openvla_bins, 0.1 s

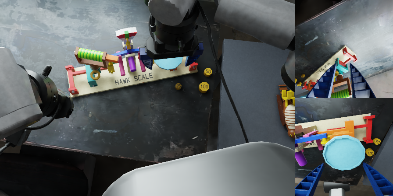R 57 -85 796, 0 35 93, 99 -10 4, 89. L -221 0 736, -4 3 100, -86 -51 -2, 31. Camera 869, 0 -29 -96

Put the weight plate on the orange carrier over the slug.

129 129 128 128 127 124 221 128 128 128 128 128 128 76
